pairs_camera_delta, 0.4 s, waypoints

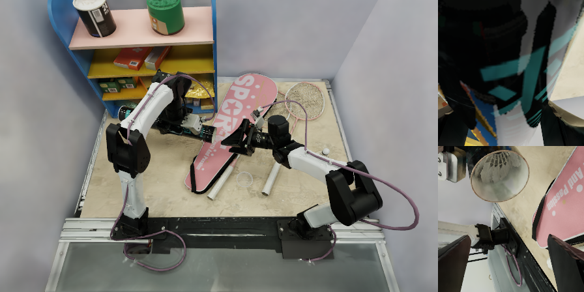R 37 -3 895, -90 -14 42, 36 31 88, 81. L -202 -81 958, -7 48 87, -28 83 -48, 66. Camera 954, 0 -49 -87

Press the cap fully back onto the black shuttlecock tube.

R: position x=+39 y=+69 z=+49 rotation rx=+15.2 ry=+26.3 rz=-32.0 grip=+5 | L: position x=-3 y=+1 z=+1 rotation rx=+0.1 ry=-1.3 rz=-1.0 grip=-41
